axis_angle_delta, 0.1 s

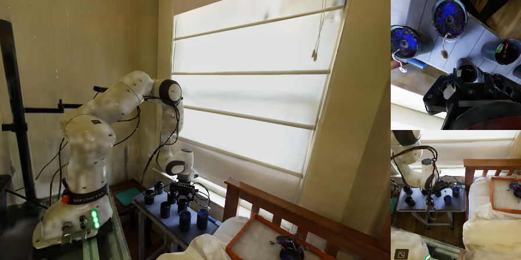R 456 81 -98, 0 0 -100, -71 71 0, 62. Camera -13 -613 556, 59 78 -22, 81 -58 7

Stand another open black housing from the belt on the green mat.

position: -0.1 0.1 2.1; rotation: 0.00 0.01 -1.00 0.4; gripper: 2.1
